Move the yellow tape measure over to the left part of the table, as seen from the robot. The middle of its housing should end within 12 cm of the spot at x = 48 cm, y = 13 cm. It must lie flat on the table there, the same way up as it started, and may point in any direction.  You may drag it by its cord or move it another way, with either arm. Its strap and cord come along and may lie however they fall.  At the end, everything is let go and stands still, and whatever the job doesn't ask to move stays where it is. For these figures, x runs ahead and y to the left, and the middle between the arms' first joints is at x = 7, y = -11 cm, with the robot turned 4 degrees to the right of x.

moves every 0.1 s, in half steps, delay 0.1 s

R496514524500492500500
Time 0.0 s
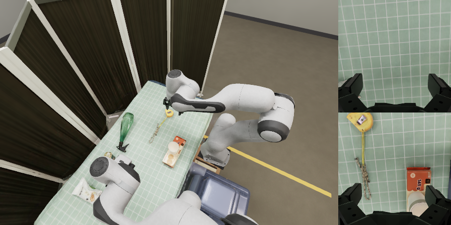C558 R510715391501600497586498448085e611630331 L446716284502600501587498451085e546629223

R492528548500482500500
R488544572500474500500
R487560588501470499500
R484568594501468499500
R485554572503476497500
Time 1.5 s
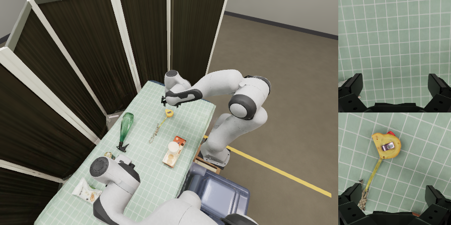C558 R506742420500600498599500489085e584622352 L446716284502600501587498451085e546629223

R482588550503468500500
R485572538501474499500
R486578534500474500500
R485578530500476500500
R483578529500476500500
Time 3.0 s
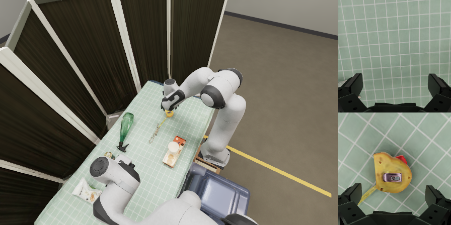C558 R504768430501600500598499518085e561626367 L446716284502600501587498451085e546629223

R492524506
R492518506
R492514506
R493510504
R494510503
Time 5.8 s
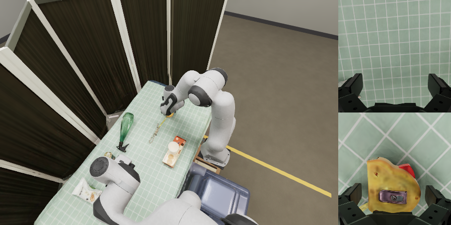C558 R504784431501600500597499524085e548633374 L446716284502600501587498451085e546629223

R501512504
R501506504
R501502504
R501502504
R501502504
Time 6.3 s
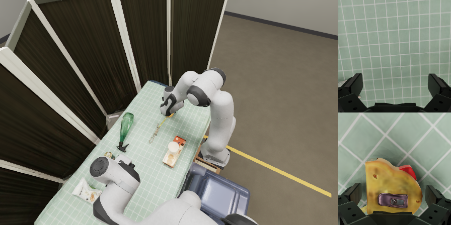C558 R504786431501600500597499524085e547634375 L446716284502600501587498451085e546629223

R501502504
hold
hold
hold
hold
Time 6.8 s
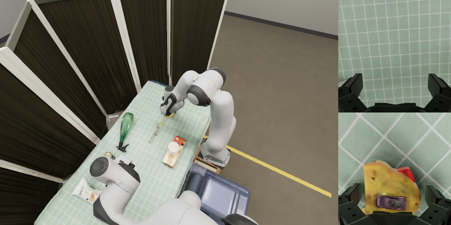C558 R504786431501600500597500524085e548634376 L446716284502600501587498451085e546629223

hold
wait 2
R500498500500500500460
R500498500500500500460
R500498500500500500460
R501500499500500500460
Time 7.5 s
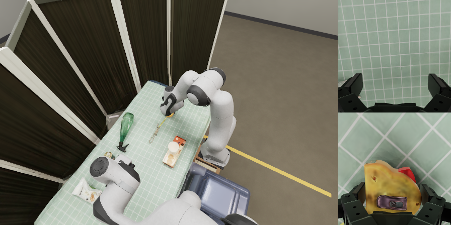C558 R504786431500600500597500524066e547634376 L446716284502600501587498451085e546629223

R501500499500500500460
R501500499500500500460
R501500499500500500460
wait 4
R497464489
R493428476
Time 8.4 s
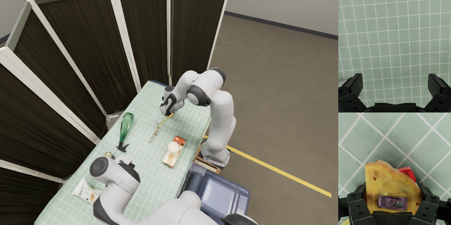C558 R504786431500600500597500524060e548634376 L446716284502600501587498451085e546629223

R493428476
R498436476
R507454479
R514472483
R513482487
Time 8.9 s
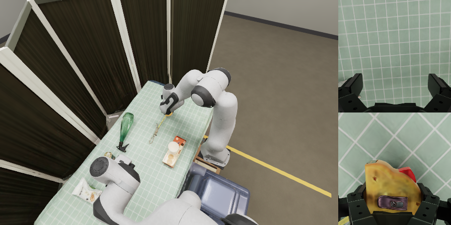C558 R502778429500600500597500525060e552631372 L446716284502600501587498451085e546629223

R504488493
R500494497
R496498501
R497500503
R497502503
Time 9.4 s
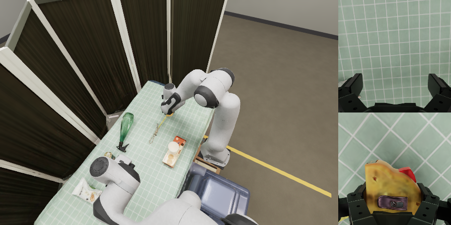C558 R503776428500600500597500524060e555629370 L446716284502600501587498451085e546629223

R497502503
R497502503
R497502503
R497502503
R497502503
R497502503
R487498476500508500490
R475492448500518500490
R471490435500520500490
R471488418499522501490
R473486410499526501490
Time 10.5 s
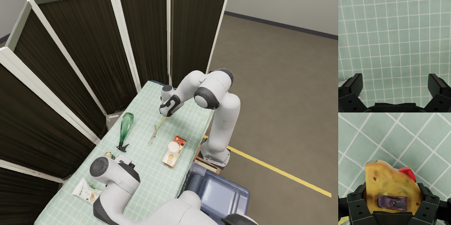C558 R499776421501600500599499515060e554629368 L446716284502600501587498451085e546629223

R475484403499528501490
R483486422500522503490
R482486421500522503490
R480488420500524503490
R476490413500528503490
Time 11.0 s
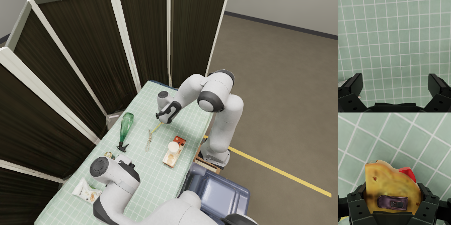C558 R494775408501600500600499501060e556627363 L446716284502600501587498451085e546629223

R481490428500522503490
R478492425500522503490 L496498487
R476492424500524503490 L491496475
R472492414501528501490 L487496465
R479494430501522501490 L487496462
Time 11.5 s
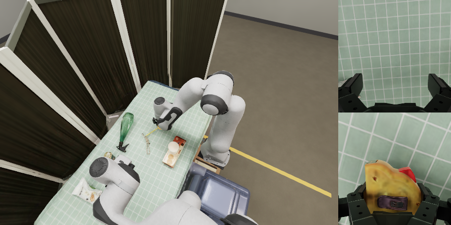C558 R487774393501600500599499484060e556627359 L445716283503600501588498452085e547629223

R476494427500522503490 L485494452
R476494424500524503490 L484492442
R472494417500528503490 L481490434
R478496431500522503490 L486492442
R474496430500522503490 L486490439
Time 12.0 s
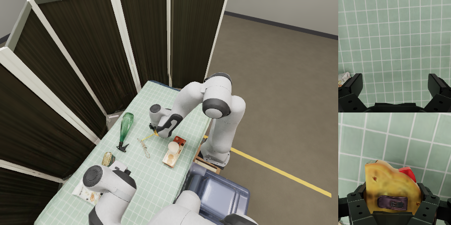C558 R482774380501600500596499471060e555626356 L442716276502600502588499452085e547630223

R469494428500526503490 L486490434
R462494421500528503490 L482488427
R467496437501522501490 L486490437
R462498433500522500490 L485490435
R461500431500524500490 L485490432
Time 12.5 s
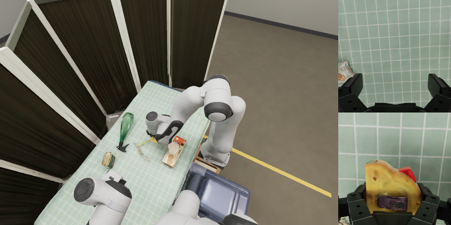C558 R477773365500600500590500456060e554627353 L438714265501600502588500452085e548630223

R456502421499528499490 L482490427
R462506435499522499490 L486490437
R461510434499522499490 L486492439
R458512431499524499490 L486492439
R454512421500528497490 L483492434
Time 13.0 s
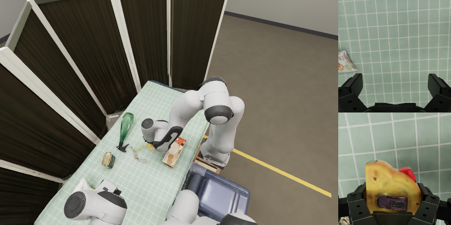C558 R470772352499600500582501443060e552627350 L435713255501600502588500452085e549631223

R461510434500522497490 L488494444
R457510430500522497490 L488494449
R455512429499524499490 L488496452496502496500
R451512421499528499490 L487496451496502496500
R459512436499522499490 L488498458496502496500
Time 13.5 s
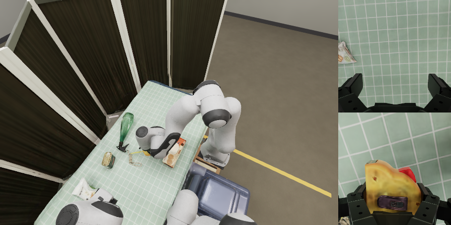C558 R464772338499600500572501430060e547629346 L432711248500600502588501452085e549631223

R458514431500522497490 L492500468497502494500
R455514429500526497490 L497502477497502494500
R449514420500528497490 L497504483497502494500
R457514433500522497490 L498504484496502496500
R454516430499522499490 L500504486496502496500
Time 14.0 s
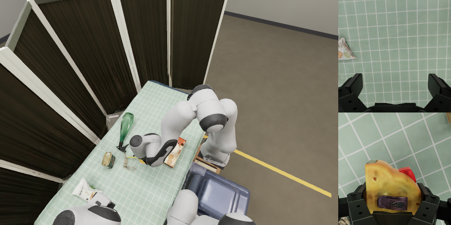C558 R457772325499600500560500420060e542632342 L432711245500600502588501452085e548630223

R452518429499524499490 L498502487496502496500
R449518420500528497490 L498502490
R457516433500522497490 L499500496
R454518430500522497490
R451520427500524500490
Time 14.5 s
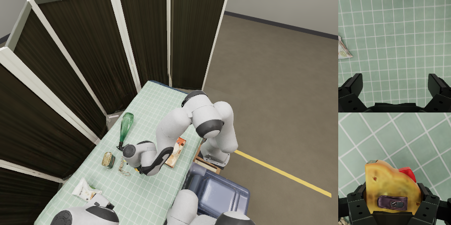C558 R451773312499600500548500412060e537636337 L431712243502600500587498451085e547630224

R445522422500528500490
R454520436501522499490
R452524434500522497490
R448526433500524497490
R445528427500528497490
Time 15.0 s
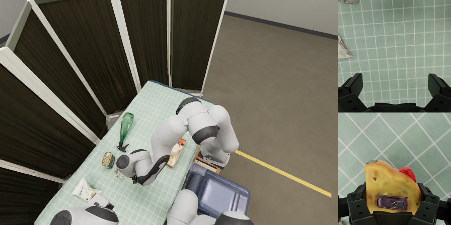C558 R444775299499600500534500406060e532641331 L431712243503600500587498451085e547630224

R452528437500522497490
R457534444499520499490
R461538454499518499490
R467540462499518499490
R471538466499516499490
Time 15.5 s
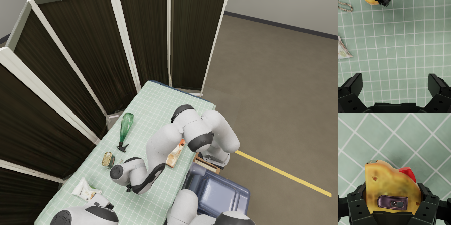C558 R438778289499600501522501403060e527647326 L431712243503600500587498451085e547630224

R476534471499514499490
R478528473497512497490
R483522480497510497490
R486522486497506497490e490524476
R490526490e491522475
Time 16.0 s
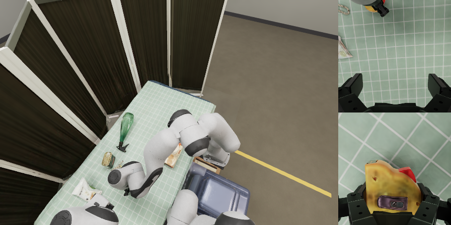C558 R435782286499600501516502401060e524651323 L431711243502600500587498451085e547630224

R493528490
R496532490
R494526492
R493520493
R491514494
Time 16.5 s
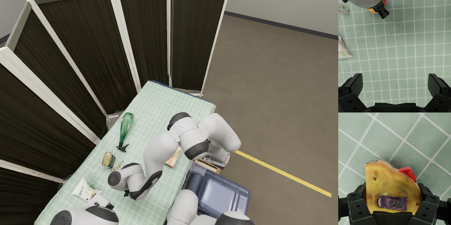C558 R435785286500600502515502401060e524653321 L431711243502600501587498451085e547630224

R491512494
R493512493
R493510493
R494510494
R494506497
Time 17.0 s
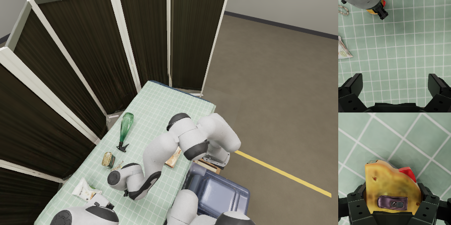C558 R435786285500600500515500401060e523654321 L431711243502600500587498451085e547630224

R496502499
hold
hold
hold
hold
R501500501500500500525
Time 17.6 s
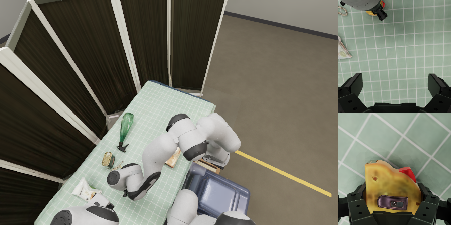C558 R434786285500600500516500401060e522654320 L431711244502600500587498451085e547630224

R501500501500500500525
R503500500500500500525
R503500500500500500517
R504500501500500500507
hold
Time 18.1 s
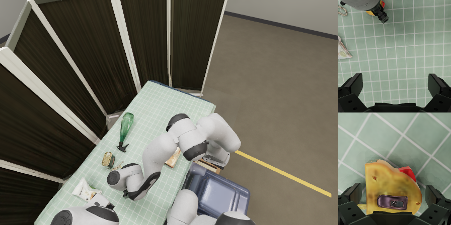C558 R434786285500600500516500401085e523654320 L432711244502600500587498451085e547630224

hold
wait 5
R501454501
R501406501
R503360500
R509328503
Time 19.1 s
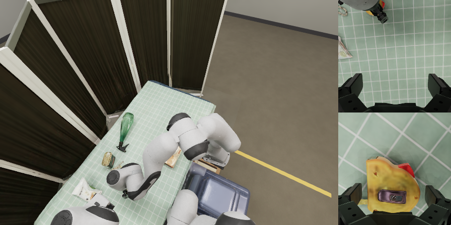C558 R432779284498600499515499401085e525651321 L432711244502600500587498451085e547630224

R514364505
R517414511
R519464512504500496500
R517496514506500494500
R516506513506500494500
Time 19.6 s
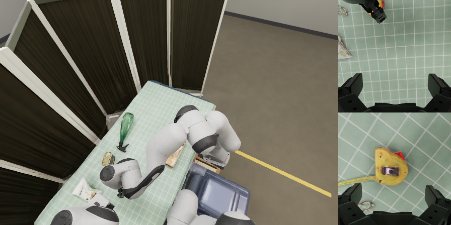C558 R433762284498600498515498401085e531644325 L432711244502600500587498451085e547630224

R511502511506500494500
R506496508
R500494506
R497492503
R497492500
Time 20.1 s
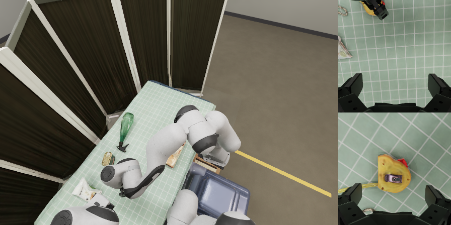C558 R435763285501600500516500401085e531644325 L432711244502600500587498451085e547630224

R497492497
R497494497
R497496497
hold
hold
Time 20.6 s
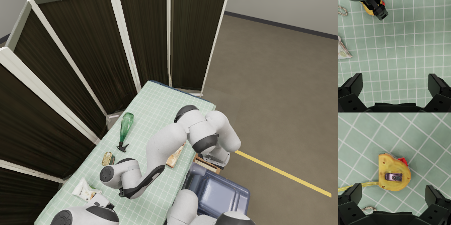C558 R434762285500600500516500401085e531643325 L432711244502600500587498451085e547630224

hold
hold
hold
hold
hold
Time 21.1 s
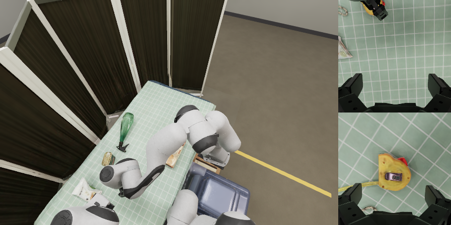C558 R434762285500600500515500401085e531643325 L431711244502600500587498451085e547630224

hold
hold
hold
hold
hold
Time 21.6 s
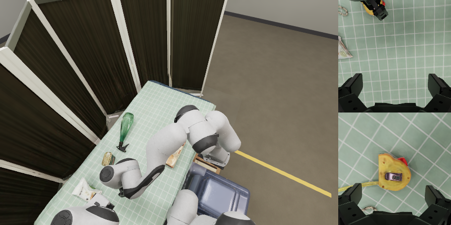C558 R434762285500600500515500401085e531643325 L431711244502600500587498451085e547630224

hold
hold
